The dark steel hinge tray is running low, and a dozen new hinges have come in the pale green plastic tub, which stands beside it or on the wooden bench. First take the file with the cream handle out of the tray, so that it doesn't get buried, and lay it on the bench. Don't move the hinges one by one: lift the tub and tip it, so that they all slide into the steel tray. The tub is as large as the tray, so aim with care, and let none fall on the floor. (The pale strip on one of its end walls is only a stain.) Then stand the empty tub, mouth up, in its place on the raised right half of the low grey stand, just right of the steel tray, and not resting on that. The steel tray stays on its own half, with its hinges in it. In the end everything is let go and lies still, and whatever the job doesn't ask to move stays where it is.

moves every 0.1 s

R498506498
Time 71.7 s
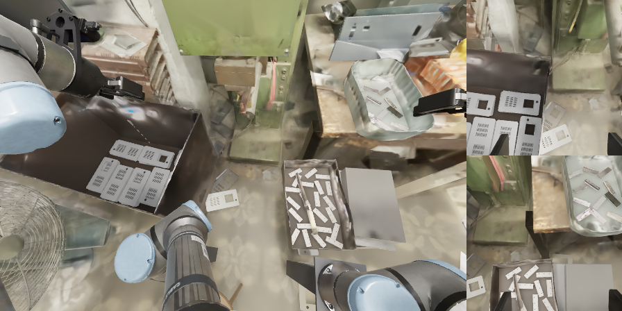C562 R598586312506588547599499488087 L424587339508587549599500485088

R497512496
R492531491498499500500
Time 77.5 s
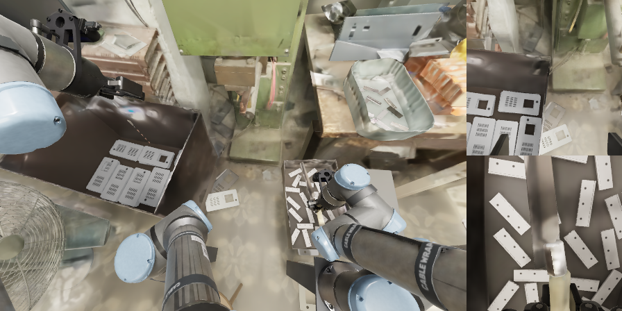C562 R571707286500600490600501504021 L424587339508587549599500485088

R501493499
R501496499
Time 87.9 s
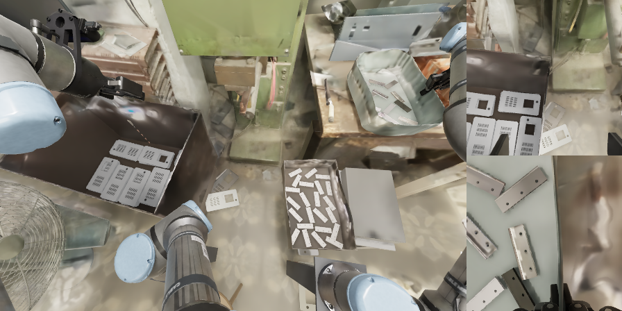C562 R690665398478597512597522499006 L424587339508587549599500485088

R499479496
R500487498
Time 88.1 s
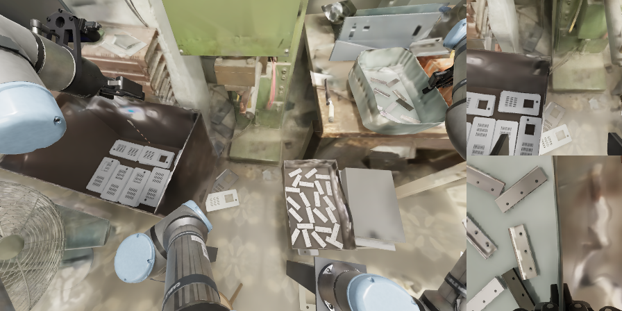C562 R690662397478597512597522499006 L424587339508587549599500485088

R500491499
R500493499
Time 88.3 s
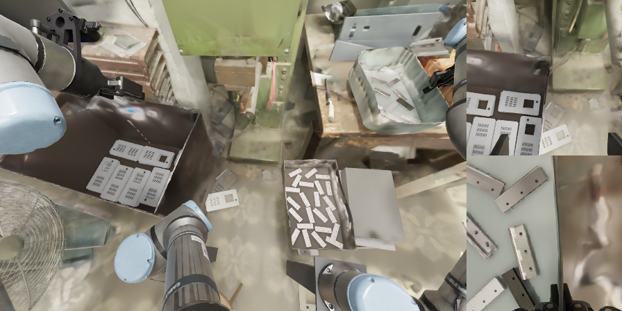C562 R690662397478597512597522499006 L424587339508587549599500485088

R500494499
R500495499
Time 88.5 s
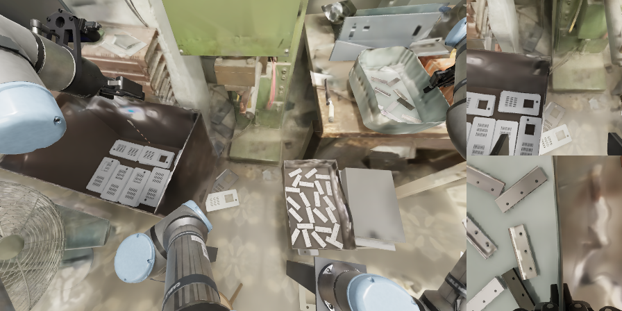C562 R690661397478597512597522499006 L424587339508587549599500485088

R500497499
R500498500
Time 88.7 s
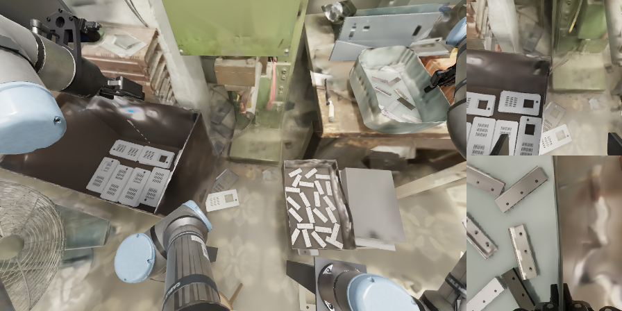C562 R690660397478597512597522499006 L424587339508587549599500485088

hold
hold
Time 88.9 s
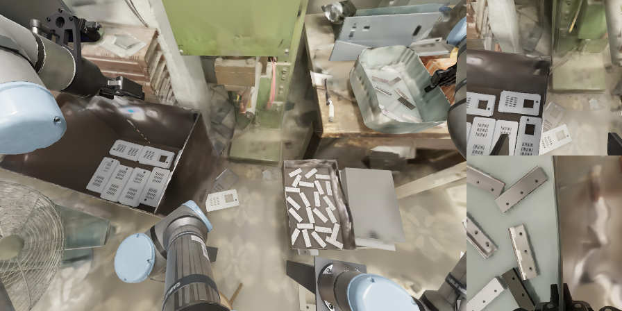C562 R690660397478597512597522499006 L424587339508587549599500485088

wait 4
R499501494500502500494
R497500489
R493499473500506499494
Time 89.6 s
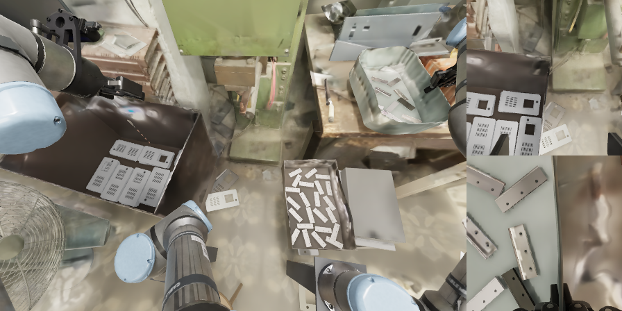C562 R689660396478597512597523498006 L424587339508587549599500485088

R490495459500510499494
R484494438500515498494
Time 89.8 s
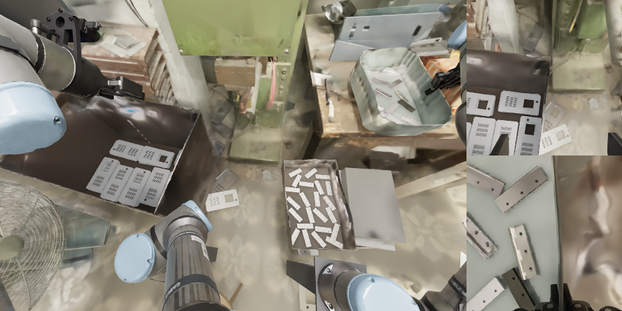C562 R688660392479597513597522495006 L424587339508587549599500485088

R480493420500519498494
R476493407500522498494
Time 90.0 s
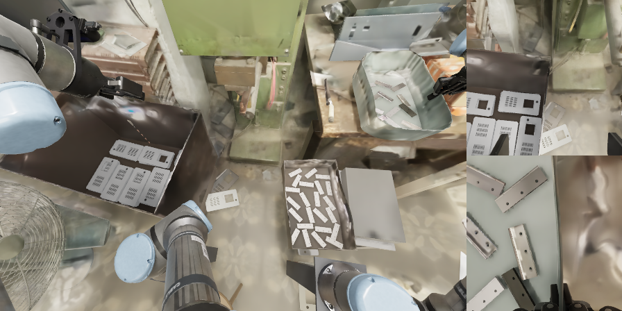C562 R687659386480597514597522490006 L424587339508587549599500485088

R473493398500524498494
R472494393500525498494
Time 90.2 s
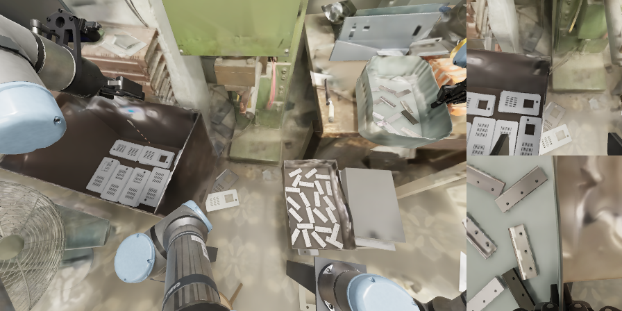C562 R683658371482597516595521478006 L424587339508587549599500485088

R471495390500525498494
R470497389500526497494
